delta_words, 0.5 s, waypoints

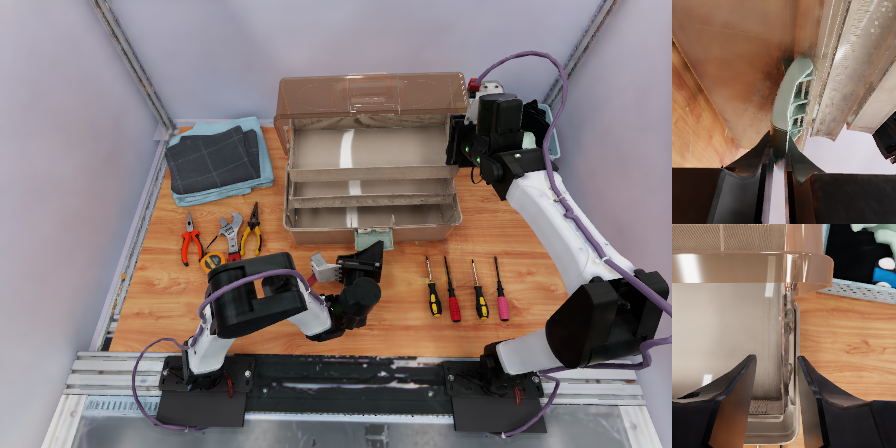R 256 609 541, -3 54 84, 100 -1 4, 34. L 84 766 386, 14 14 98, 0 -99 14, 8. Camera 854, -1 86 50, 100 2 0

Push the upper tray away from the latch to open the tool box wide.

R right 1 down 7 tipaway 0 open 1 L left 3 down 4 away 1 ccw 1 tipleft 2 close 8
